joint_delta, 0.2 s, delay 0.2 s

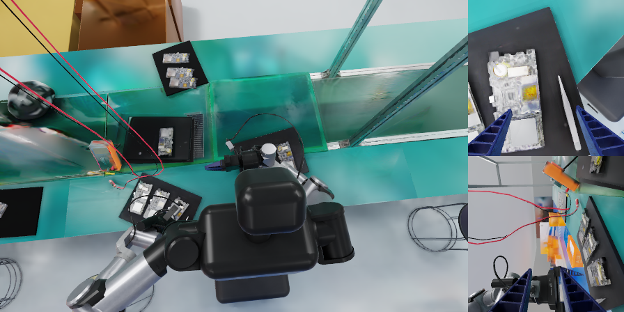R joints -36 -16 41 -63 -131 58 -111, 309 160 173, -1 100 0, 0 0 -100, 35. L joints 61 69 4 -135 53 29 114, 101 325 65, 30 -28 -91, -68 -73 0, 79. Camera 0 55 1288, 30 -2 -95, -9 -100 -1

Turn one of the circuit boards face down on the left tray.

R500500500500500500500501 L259507437463440792315501
